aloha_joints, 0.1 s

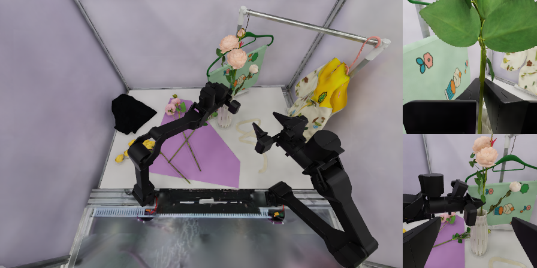R joints 29 32 56 -31 -1 0, 204 -191 391, 86 49 -11, 50 -87 -1, 86. L joints -43 111 84 22 0 5, 439 -105 297, 73 -68 -8, -69 -72 -8, 2. Camera -110 13 855, 49 3 -87, 1 -100 -3
[-0.753, 1.937, 1.471, 0.385, -0.001, 0.079, 0.02, 0.501, 0.555, 0.980, -0.536, -0.021, 0.007, 1.00]

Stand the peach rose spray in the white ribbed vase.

[-0.755, 1.954, 1.487, 0.364, -0.003, 0.091, 0.00, 0.503, 0.567, 0.989, -0.548, -0.019, 0.008, 1.00]
